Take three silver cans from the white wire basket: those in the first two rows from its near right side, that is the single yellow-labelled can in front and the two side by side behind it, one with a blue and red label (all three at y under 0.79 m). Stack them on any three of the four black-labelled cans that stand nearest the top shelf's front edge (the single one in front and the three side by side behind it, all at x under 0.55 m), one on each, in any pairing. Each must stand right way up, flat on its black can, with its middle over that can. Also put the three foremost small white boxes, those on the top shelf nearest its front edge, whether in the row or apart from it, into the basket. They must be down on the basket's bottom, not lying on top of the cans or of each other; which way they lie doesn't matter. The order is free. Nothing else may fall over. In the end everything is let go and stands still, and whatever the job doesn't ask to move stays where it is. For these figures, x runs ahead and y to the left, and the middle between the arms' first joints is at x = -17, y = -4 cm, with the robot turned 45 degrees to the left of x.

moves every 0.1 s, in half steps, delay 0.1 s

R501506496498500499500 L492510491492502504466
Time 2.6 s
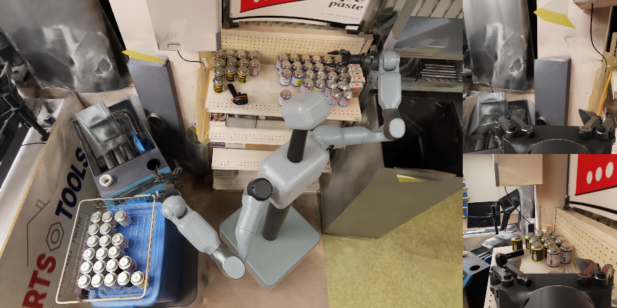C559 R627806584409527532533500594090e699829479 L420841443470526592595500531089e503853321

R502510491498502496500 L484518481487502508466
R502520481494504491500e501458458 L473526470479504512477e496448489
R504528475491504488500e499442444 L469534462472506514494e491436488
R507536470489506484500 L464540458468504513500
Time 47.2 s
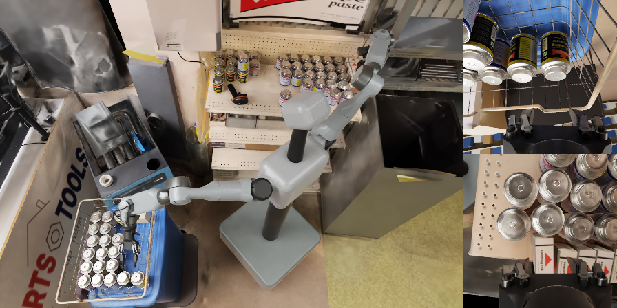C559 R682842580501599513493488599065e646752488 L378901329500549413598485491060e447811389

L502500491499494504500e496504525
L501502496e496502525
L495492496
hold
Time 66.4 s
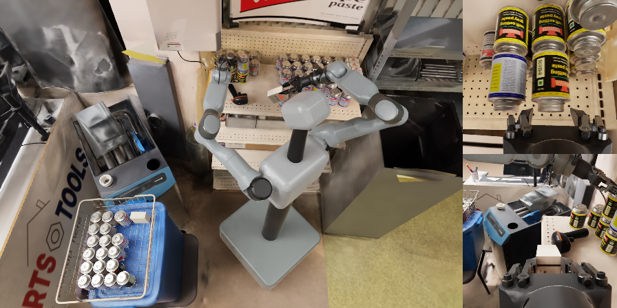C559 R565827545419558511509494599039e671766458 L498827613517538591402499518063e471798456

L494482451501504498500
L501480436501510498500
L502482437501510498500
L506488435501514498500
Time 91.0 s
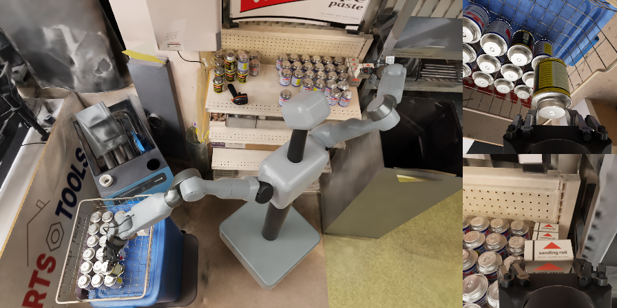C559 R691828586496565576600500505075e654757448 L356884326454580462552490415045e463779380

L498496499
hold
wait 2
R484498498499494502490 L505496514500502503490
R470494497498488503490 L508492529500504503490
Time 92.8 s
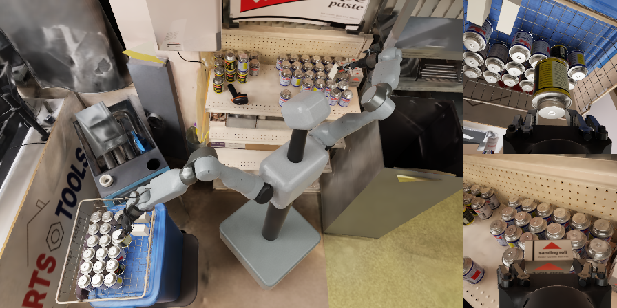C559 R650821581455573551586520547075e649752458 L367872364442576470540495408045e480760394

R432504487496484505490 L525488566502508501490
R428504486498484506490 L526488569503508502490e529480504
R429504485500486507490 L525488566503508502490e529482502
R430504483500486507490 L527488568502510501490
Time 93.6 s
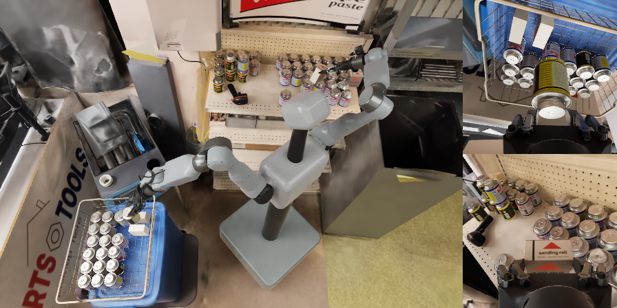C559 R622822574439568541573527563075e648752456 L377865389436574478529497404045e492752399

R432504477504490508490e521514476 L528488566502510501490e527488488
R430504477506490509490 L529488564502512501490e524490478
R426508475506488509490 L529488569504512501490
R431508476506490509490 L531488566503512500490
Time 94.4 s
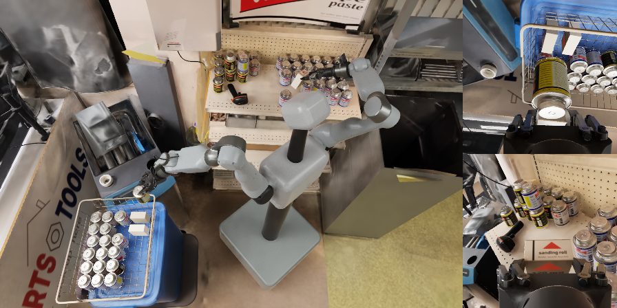C559 R597824567428558538561528574075e655757450 L387858413432572488515497401045e501748397

R428510473506490509490e541526498 L533488570503512500490
R432510474504490508490e550532503 L532488564503512500490e508498476
R426504472504488511490 L532488564500514500490e504502465
R425506474504488511490 L534486568503514500490
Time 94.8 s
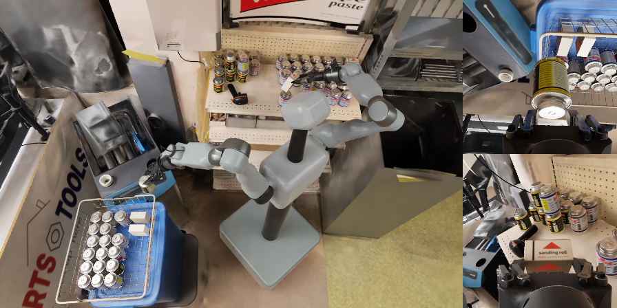C559 R584825563423553536555527579075e661761449 L393855425431572494507498400045e504747393

R430512473504488508490e534520518 L533486570503514500490
R441512476504490508490e537524520 L534486565500514500490
R442504477504492508490 L535488566500514500490e493506472
R448506479502494507490 L535488564501514498490e485510464
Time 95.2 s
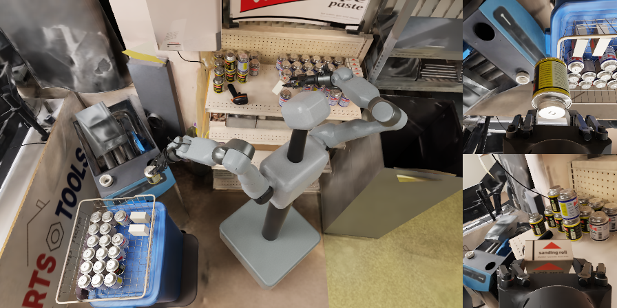C559 R570826558418546533548526584075e667764452 L400852439430572501496497400045e506747391

R469506484500494503490e516510515 L534488568504514498490
R486508492e516510512 L534484568503516500490
R494500498 L535486564500514500490
L536486562500514500490e486506485
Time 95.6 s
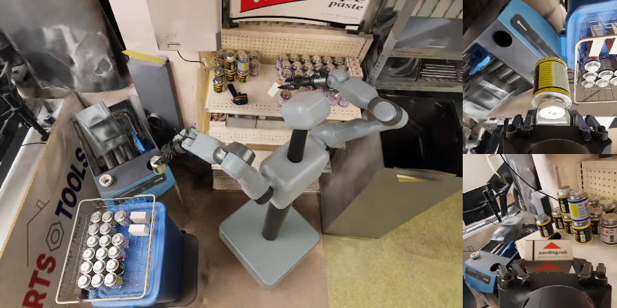C559 R566827556416545531546526585075e669765454 L405849450431572508488499401045e505748388

L538488566500516500490e480510480
L537488565502516497490
L535486566501516498490
L535484566502514501490
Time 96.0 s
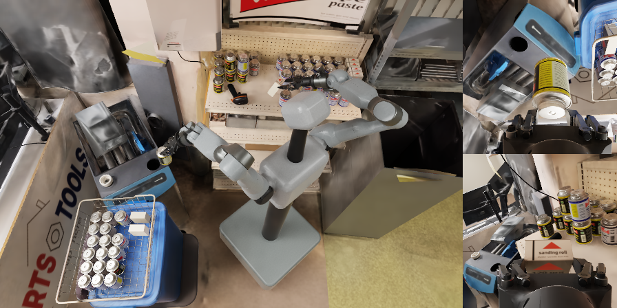C559 R566827556416545530545527585075e669766454 L413846464432572515477499403045e504748387

L537486565500516500490e482506497
L535486564501516498490e476510492
L535486566502516497490
Re509508502 L535486564501516498490
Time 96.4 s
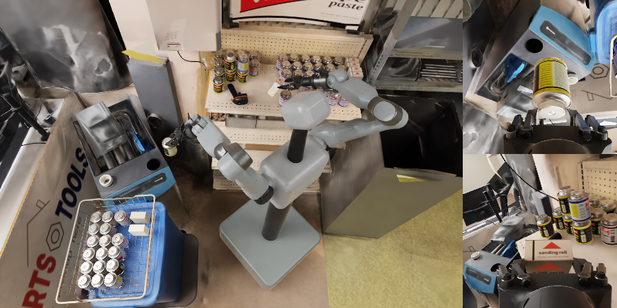C559 R566827556416545530545527585075e669766454 L419843475434572521468499405045e502749388

Re509508502 L535484564502518501490
L538484566500520500490e479508502
L535486564501518498490e474510501
L535486564504518498490
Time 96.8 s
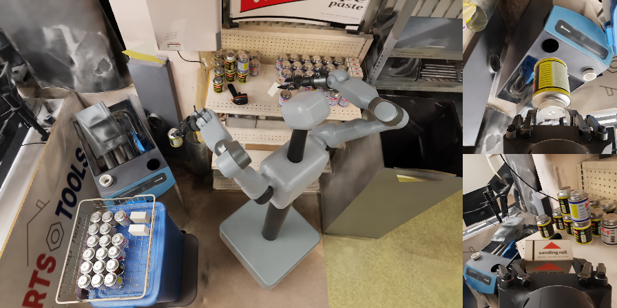C559 R566827556416545531545527585075e670766455 L426840487437572529457498410045e501749390

L537484568503520500490
L535484564500520500490
L535484564500520500490e476508509
L537482565503520500490e471512506
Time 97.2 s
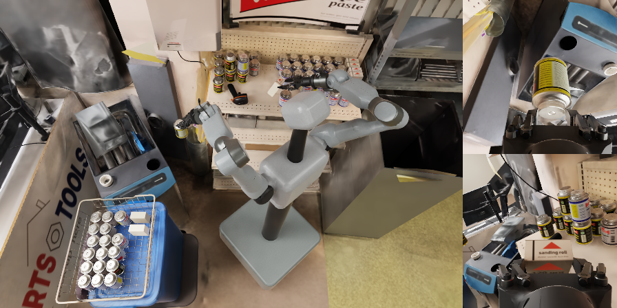C559 R566827556416545530545527585075e670766455 L432837499441572538445499416045e499749393

L538484563503520500490
L536484562501522498490
L537484565501524498490
L533482562503524500490
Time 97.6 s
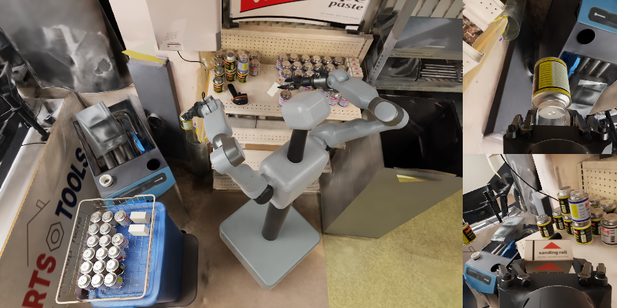C559 R566827556416545530545527585075e670767455 L439834512448571546433499426045e495751395

L536484562503524500490e473512510
L538484563503526500490e469516512
L537484560503526500490
L536482559503526500490
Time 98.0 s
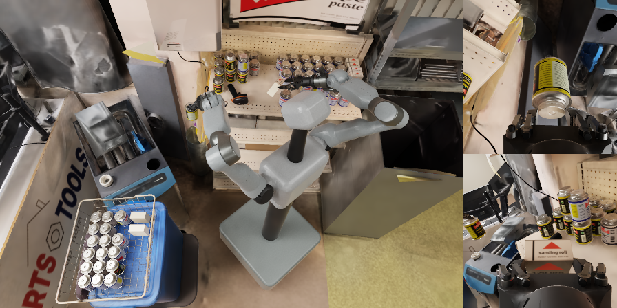C559 R566827556416545530545527585075e670767455 L446831524456571556421499439045e491753398

L538482563501528498490
L534482558502526497490
L531482556504526498490e471516516
L532484554503528500490
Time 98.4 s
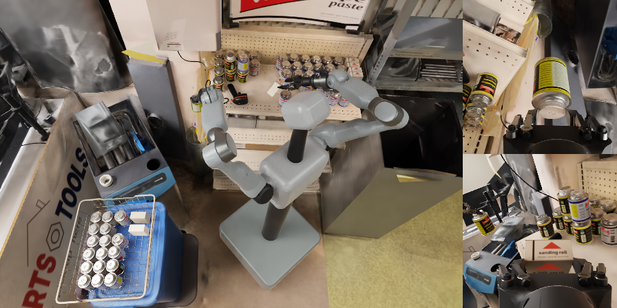C559 R566827556416545530545527585075e670767455 L454828537470570564409499458045e487755403

L535484556504530498490
L534482558504532498490
L531482556504532498490
L531480556504530498490
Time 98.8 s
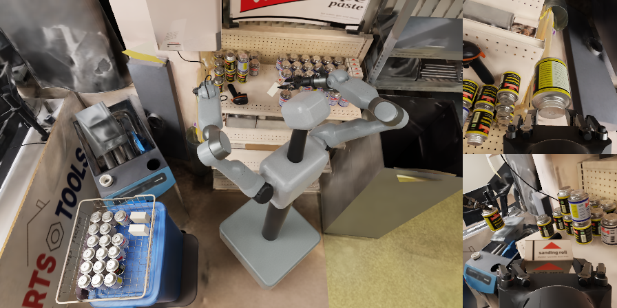C559 R566827556416545530545527585075e670767455 L460826547483570570403499477045e482758408

L532482557504530498490e491512538
L533482560504532498490e496510545
L528484559503530500490
L522482557503528500490
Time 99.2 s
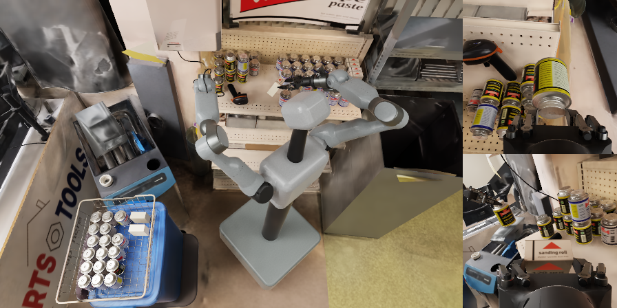C559 R566827556416545530545527585075e670767455 L468824559501569573400500501045e480761416

L530482557504528498490
L528482559504526498490
L529486564501524498490
L529486569501524498490
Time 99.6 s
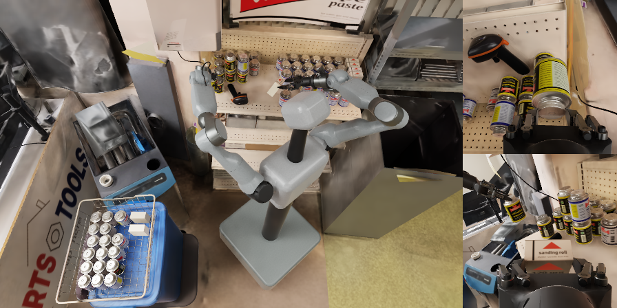C559 R566827556416545530545527585075e670767455 L474822570515568571402499522045e479766428

L523488562503520500490
L514492555503510500490
L510496547
L510500537500502497490
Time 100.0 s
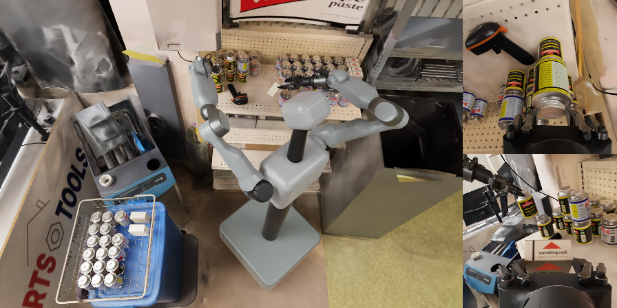C559 R566827556416545530545527585075e670767455 L479823583523569569406498533045e482771443

L507500528
L503498522
L504498518501502498490
L505498514
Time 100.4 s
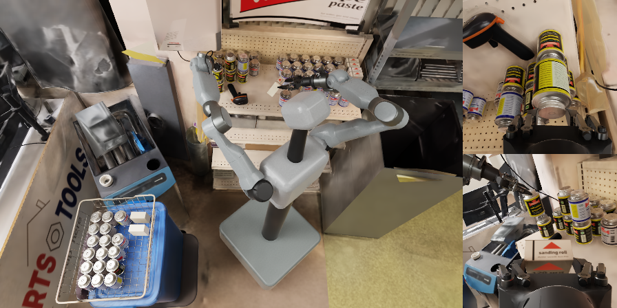C559 R566827556416545530545527585075e670767455 L481824588524569568406499535045e484775449

L500500513
L500502510
L500504510
L500504510e490518510
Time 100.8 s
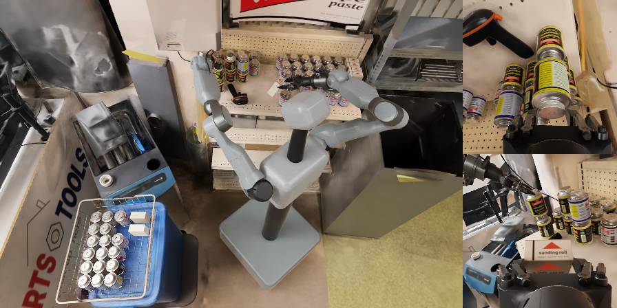C559 R566827556416545530545527585075e670767455 L481825591525569568406499535045e484777451

L501500506e491516506
L502494501
L498492499
L498492499
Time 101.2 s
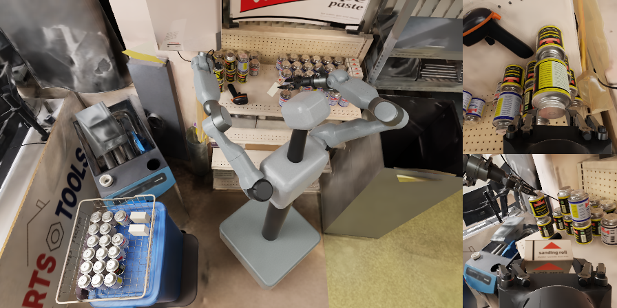C559 R566827556416545530545527585075e670767455 L481826592525569568406499535045e484778452

L498494499
L498494499
L498494499
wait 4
L502506501
L502512501
L503514500
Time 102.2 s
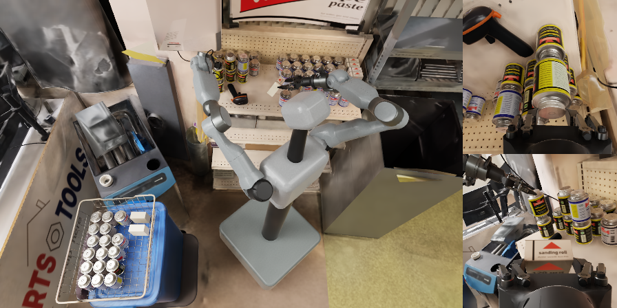C559 R566827556416545530545527585075e670767455 L481825591525568568406499535045e483778452

L503516500
L503516500
L503514500
L503516500
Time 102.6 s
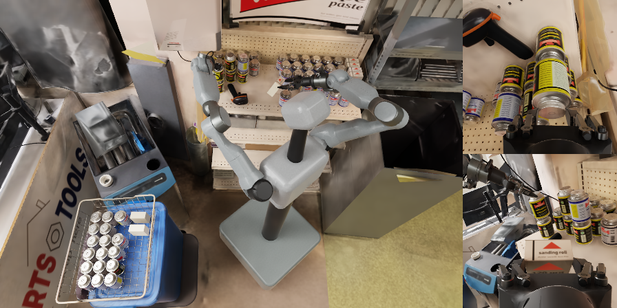C559 R566827556416545530545527585075e670767455 L481827591525569568406499535045e482778451

L502518501
L500516500
L501516498
L501522498e486514502
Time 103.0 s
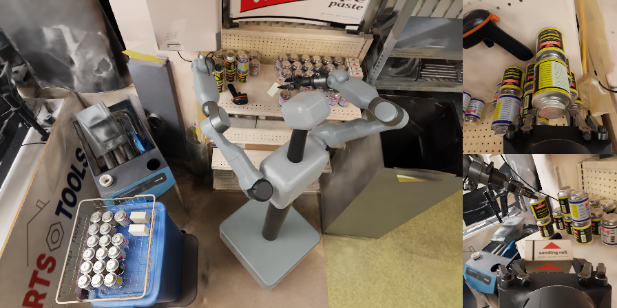C559 R566827556416545530545527585075e670767455 L481829592525568569406499535045e482779451

L501522498e486516502
L501528498
L500500500500500500490
L500500500
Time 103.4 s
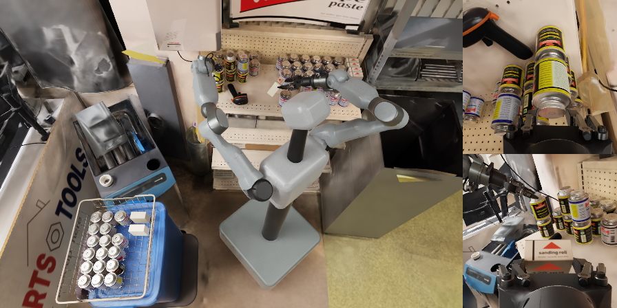C559 R566827556416545530545527585075e670767455 L481829592525567570406499535045e480780451

hold
hold
L500504500
L502504501
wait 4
L500502500500500500520
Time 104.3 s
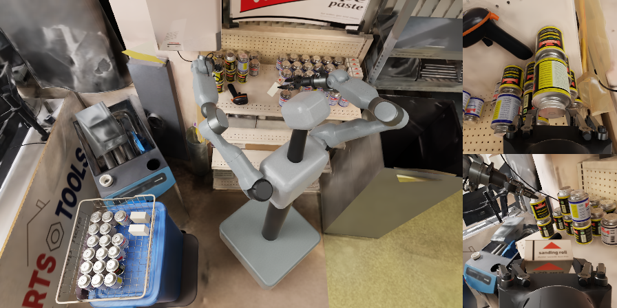C559 R566827556416545530545527585075e670767455 L481829592525567570406499535045e480780451

L500502500500500500520
L500502500500500500517
L498504499500500500505
L498504499
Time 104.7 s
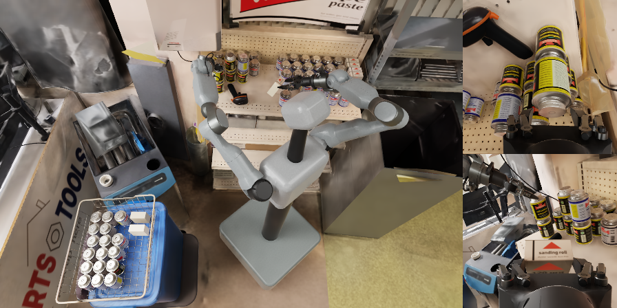C559 R566827556416545531545527585075e670767455 L481829592525567570406499535063e480780451

L500504497
hold
L496490489
L493478480
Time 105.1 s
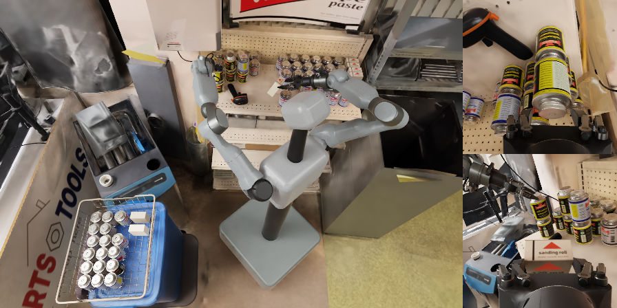C559 R566827556416545530545527585075e670767455 L481829591526567570406499535063e479779448

L497470458503502500500
L504474438507504498500
L510478440507506498500
L527496440510508497500
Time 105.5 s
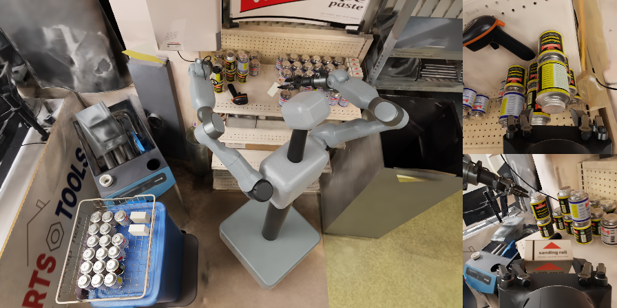C559 R566827556416545530545527585075e670767455 L480823581527564572407499536063e475775438

L537508438512510497500
L537518433509510494500
L539518437512510494500
L541518436514512495500
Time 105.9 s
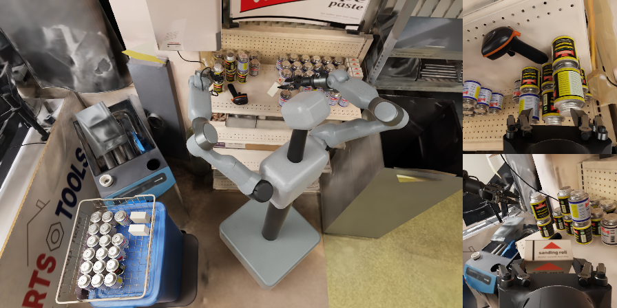C559 R566827556416545531545527585075e670767455 L485824571533557576409498541063e469774425

L539522437512510497500
R484502491498498503490 L538520439512508497500
R470504483495494504490 L539522434514508498500
R464508478493492502490 L535522436513508500500
